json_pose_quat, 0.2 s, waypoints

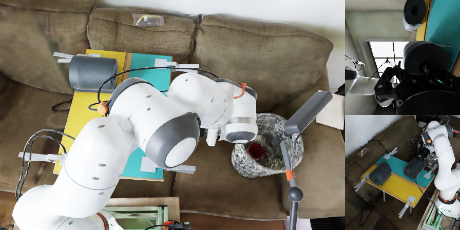R 339 -204 628, 5 100 1, -2 1 -100, 74. Camera 3 -204 1413, 43 -6 -90, -1 -100 6
{"arm": {"position": [0.339, -0.204, 0.628], "rotation": [0.710, -0.704, 0.025, -0.013], "gripper": 0.074}}

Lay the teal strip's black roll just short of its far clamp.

{"arm": {"position": [0.339, -0.200, 0.632], "rotation": [0.709, -0.705, 0.024, -0.023], "gripper": 0.034}}
